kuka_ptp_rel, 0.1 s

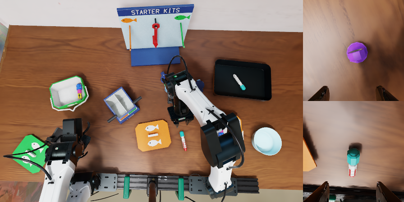R joints 27 123 90 -87 -5 9, 249 -117 74, -48 -13 -87, 25 -97 0, 39. L joints 5 57 32 -58 -16 -59, 152 315 84, 10 30 -95, 91 -42 -4, 42. Camera 145 6 874, 25 1 -97, 3 -100 0

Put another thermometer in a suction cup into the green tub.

R: GRIP(39.3)
L: PTP_REL {A1 -0.77, A2 1.42, A3 0.68, A4 -0.34, A5 -0.43, A6 -3.66}
L: GRIP(42.7)
